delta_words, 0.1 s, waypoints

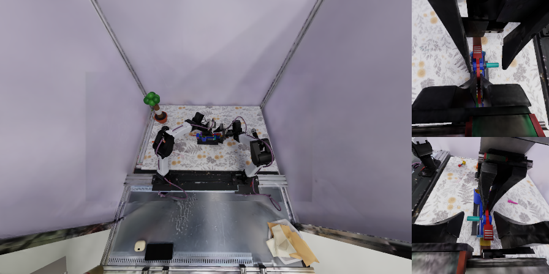R 71 840 493, -98 18 3, 1 -12 99, 80. L 48 852 518, 84 54 -4, -5 0 -100, 7. Camera 972, 0 87 50, 100 0 0

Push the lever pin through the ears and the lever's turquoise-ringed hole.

R up 1 tipaway 1 close 20 L right 0 tipaway 0 close 7
